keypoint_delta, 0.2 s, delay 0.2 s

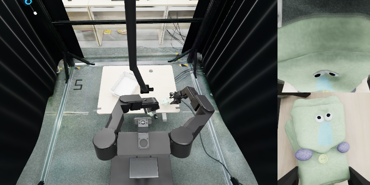R 308 1217 647, -61 80 -1, -1 1 100, 57. L 113 1265 589, -13 93 34, -93 1 -37, 99. Camera 1279, 0 85 52, 100 0 0

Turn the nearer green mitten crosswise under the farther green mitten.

R500500500500500517500500483 L500501499538500514463501484
